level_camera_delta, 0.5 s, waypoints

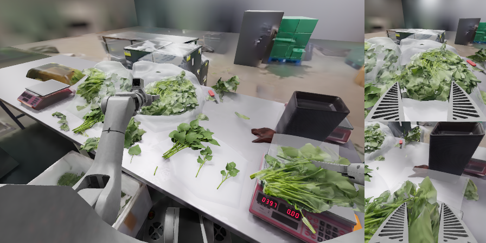R 534 464 326, 3 71 70, 100 0 -5, 81. L -198 419 751, 0 42 91, 100 0 0, 119. Base. Camera 659, 0 63 78, 100 0 0

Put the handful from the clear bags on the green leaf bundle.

R517444490503502497501 L500500500 B500500500
